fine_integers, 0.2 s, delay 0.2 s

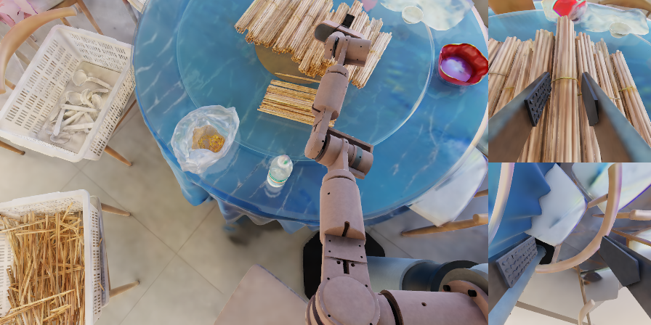R 430 -430 136, 3 -2 -100, -5 -100 2, 82. L 833 215 141, 70 -35 -62, -45 -89 0, 37. Camera 102 525 982, 28 3 -96, 3 -100 -2
43012,-43038,13566,31208,-758,443,8155,83261,21542,14059,25880,-6107,12514,3672

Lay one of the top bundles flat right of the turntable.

42997,-43052,13567,31209,-755,430,8155,83404,21672,14219,25843,-6080,12642,0
